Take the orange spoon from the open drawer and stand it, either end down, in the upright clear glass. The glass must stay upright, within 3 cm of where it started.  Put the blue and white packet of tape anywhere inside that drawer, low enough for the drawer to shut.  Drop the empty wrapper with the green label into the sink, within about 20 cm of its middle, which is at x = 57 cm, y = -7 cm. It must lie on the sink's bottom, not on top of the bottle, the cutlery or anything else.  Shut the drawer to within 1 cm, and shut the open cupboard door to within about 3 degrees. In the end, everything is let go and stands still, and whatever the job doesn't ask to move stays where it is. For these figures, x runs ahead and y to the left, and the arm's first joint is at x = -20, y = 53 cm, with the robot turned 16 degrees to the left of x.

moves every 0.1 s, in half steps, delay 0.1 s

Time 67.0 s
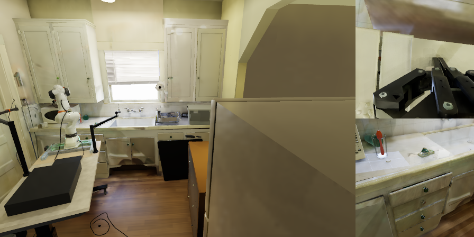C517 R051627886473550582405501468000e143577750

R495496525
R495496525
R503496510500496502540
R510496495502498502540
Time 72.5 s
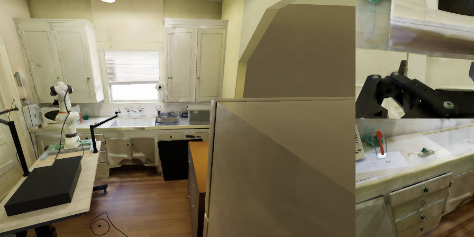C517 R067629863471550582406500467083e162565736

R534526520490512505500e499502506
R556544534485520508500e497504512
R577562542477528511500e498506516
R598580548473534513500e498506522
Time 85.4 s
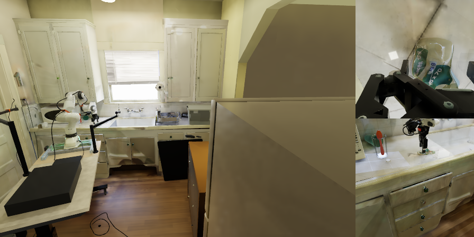C517 R172718878501600503522497597079e172589777

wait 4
R500504502
R500508502
R500514502
R498520504
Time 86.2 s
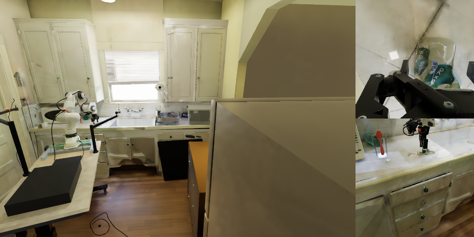C517 R172719877501600502522497597079e172588776

R499522506
R499526508
R499530510
R499528512
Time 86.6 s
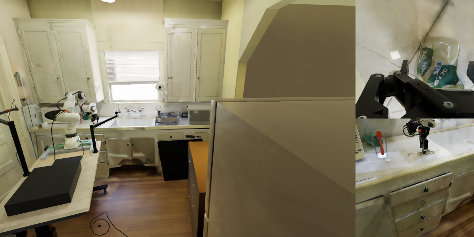C517 R172720876501600501522498597079e172589777

R498528514
R498528516
R498528516
R498528516
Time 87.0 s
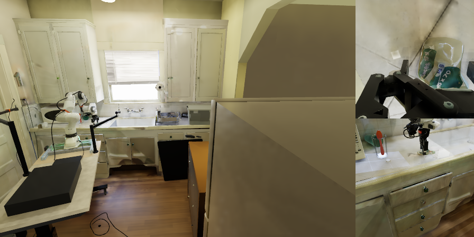C517 R173722876501600501522499597079e172590777

R496528517
R496528517
R496528517
R496528519
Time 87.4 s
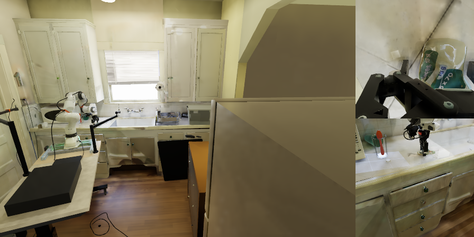C517 R173724876502600501522499597079e171590778

R496528519
R500500500500500500500
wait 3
R500500500500500500460
R500500500500500500460
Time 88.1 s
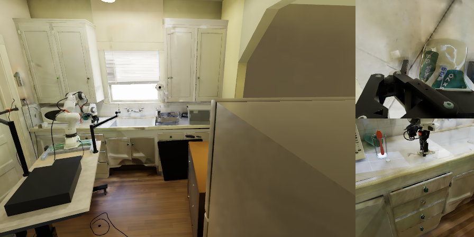C517 R173724876502600501522499597078e171590778

R500502500500500500460
R500508500500500500460
R500512502500500500460
R500512502500500500460
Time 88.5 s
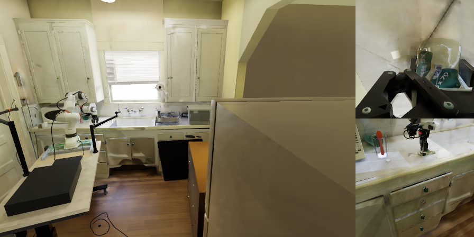C517 R172723875501600501522499597059e172589777

R500512502500500500460
R500512502
R500512502
R500512502
R500512502
R500506502
R500502502
R502488500
R504476500
R511454491
R520432482
R531408466
R539388453
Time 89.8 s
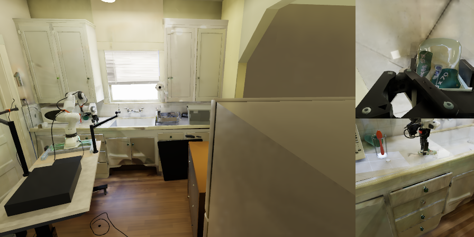C517 R174720875502600501523498597059e172588776

R544382445
R544384441
R531414452
R518442464
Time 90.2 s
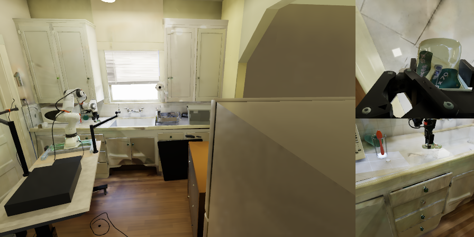C517 R179707870502600501524498597059e174580768

R510466477
R506478485
R507480491
R506478495
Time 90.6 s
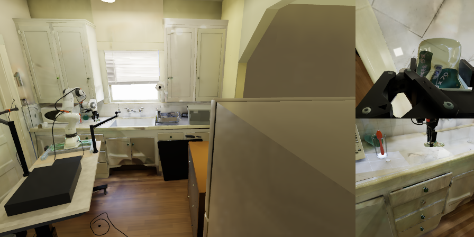C517 R180704867501600501524499597059e175577764

R506478495
R506482495
R504488496
R502496498
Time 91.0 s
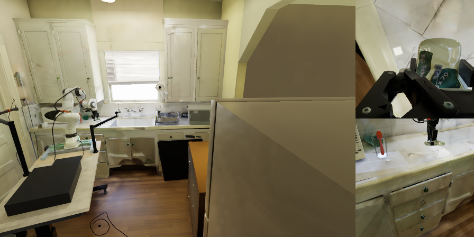C517 R181701866501600501522499597059e175576763

hold
R500504500
R500504502
R500504502
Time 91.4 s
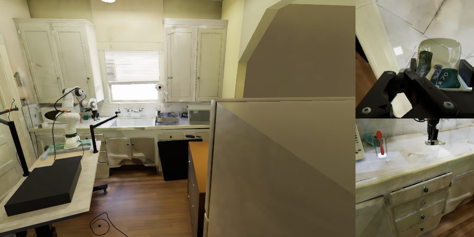C517 R181701866501600501522499597059e175576763

R500502504
R500502504
R500502504
R500502504
R500502504
R500502504
R500502504
R500502504
R500502504
R500502504
R500502504
R512504517504502500490e503508510
R546512551510504497490e511522531
R597522600518510496490e529546559
R661540647525514493490e550578589
R725558679533520492490e579610612
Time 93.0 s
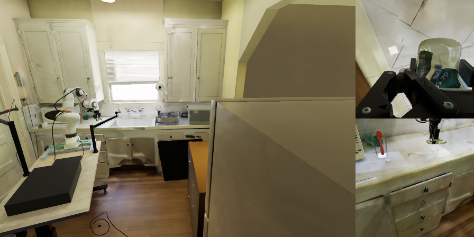C517 R192702875504600508526491596059e179580768

R672554638525514493490e564594590
R702568639527516493490e584618591
R736574637533520490490e604640583
R681554609527516493490e583612561
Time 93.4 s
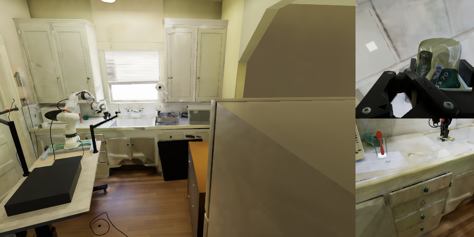C517 R227711894511597522535475591059e190594779

R725564592531518491490e604634553
R755568573535520488490e617650538
R693550557529516491490e591620524
R711556535529518491490e598632511
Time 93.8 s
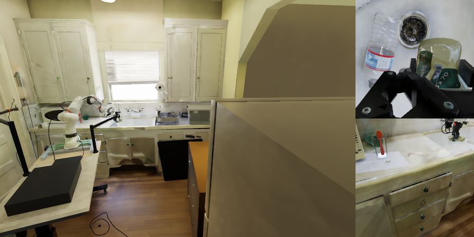C517 R259718902519593533541462583059e203608785

R703554520529518489490e593634500
R692546509527516489490e584628493
R648536506523512491490e565606491
R582522513516506496490e538572494
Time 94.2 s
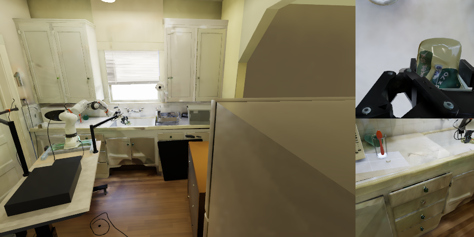C517 R292726900528587540546451574059e217624785

R525506525512502499490
R494496533508500501490
R483492532508500501490
R486494524
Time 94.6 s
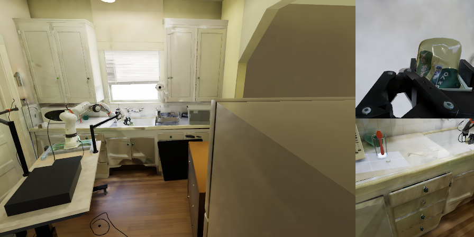C517 R300728900531585543546447571059e221631784

R488498517
R491502513
R495502507
R498502504
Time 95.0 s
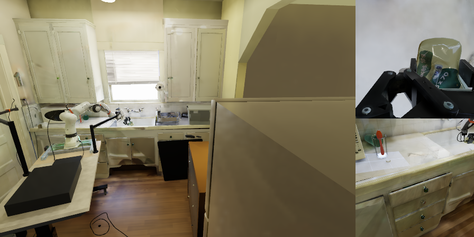C517 R298728902531584545546446570059e220631784

hold
hold
hold
hold
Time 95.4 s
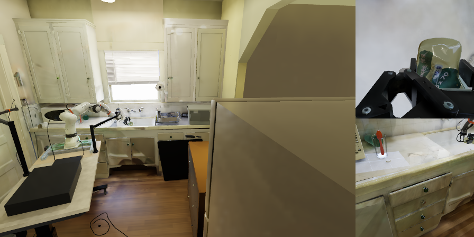C517 R298728903531584545547445570059e220632785

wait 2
R500500498498500500524
R500500498498500500524
R500500498498500500524
R500500498498500500518
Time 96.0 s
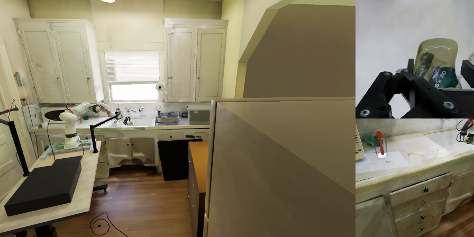C517 R298728903531584545547445570073e220632785

R500500498498500500510
hold
hold
hold
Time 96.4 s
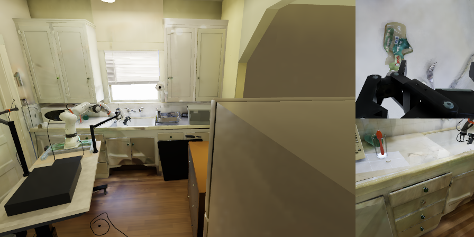C517 R298728903531584545547445570084e220632785

hold
hold
hold
hold
hold
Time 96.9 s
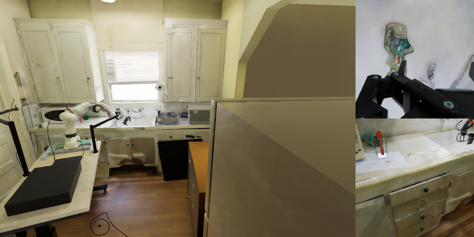C517 R298728903530584545547446570084e220632785

R495490492
R489480487
R475456473
R463436458
R451420443
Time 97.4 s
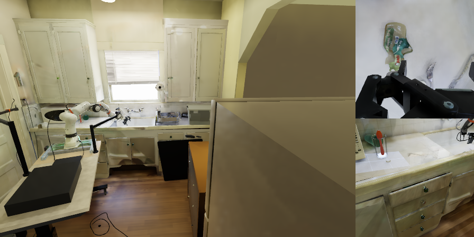C517 R297725902531584545546445570084e219627784

R444414432
R440416426
R439422422
R451446435
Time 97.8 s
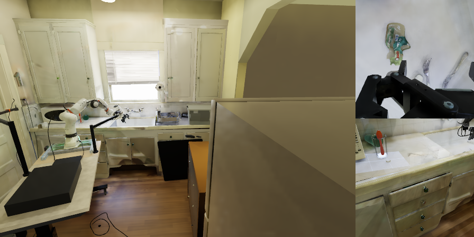C517 R293715898531584545546445570084e217615782

R462468448
R472486463
R479496474
R484498482
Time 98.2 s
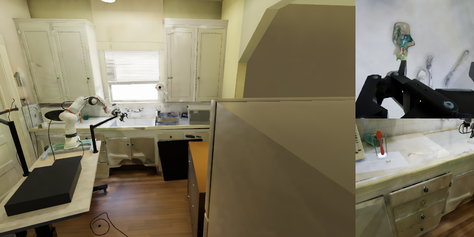C517 R289710893530585544546447571084e214606779

R485496488
R487494489
R489496491
R493496493
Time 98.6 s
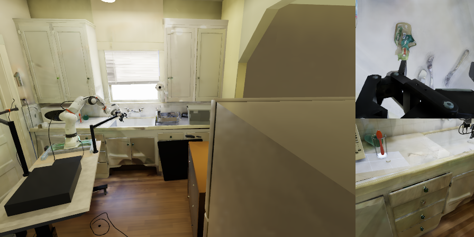C517 R288709891531584545546446570084e214604778

R498500496
hold
R502502502
R502502504
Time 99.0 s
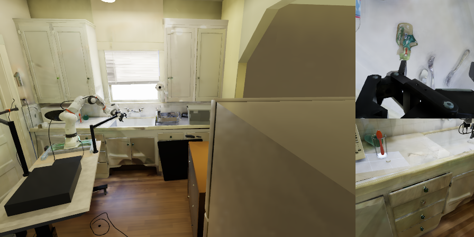C517 R287709890530584544547446570084e213603778

R502502504
R502502504
R502502504
R502502504
R502502504
R502502504
R502502504
R502502504
R502502504
R502502504
R502502504
R502502504
R502502504
R502500504
R502500504
hold
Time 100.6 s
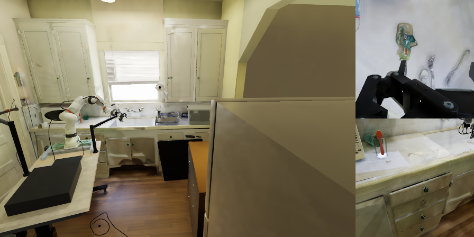C517 R287709890530584545547446570084e213603778

hold
hold
hold
hold
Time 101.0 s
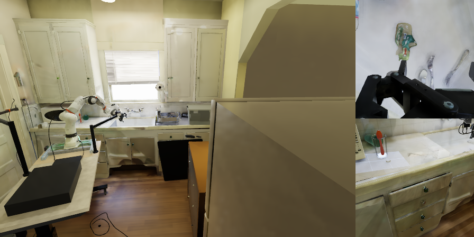C517 R288709891531584545547446570084e213603778

hold
hold
hold
hold
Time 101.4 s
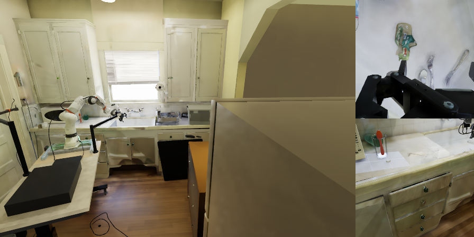C517 R288709891531584545547446570084e213603778

done
